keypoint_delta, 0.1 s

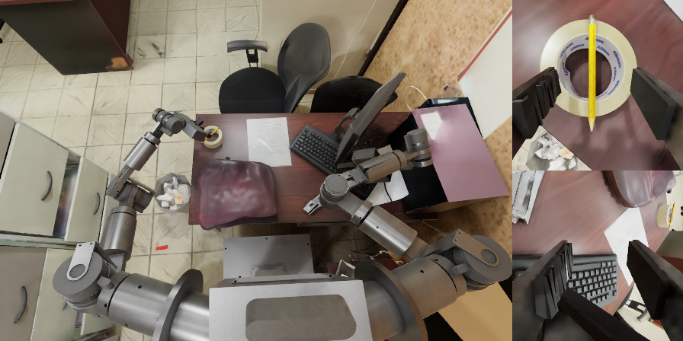R 360 1048 359, -67 73 16, -64 -67 37, 40. L -262 1159 592, 42 88 20, 69 -17 -70, 55. Camera 1259, -1 95 32, 100 1 0

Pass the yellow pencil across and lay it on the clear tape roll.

R500500500498497502503504499 L498489499503499497496500503
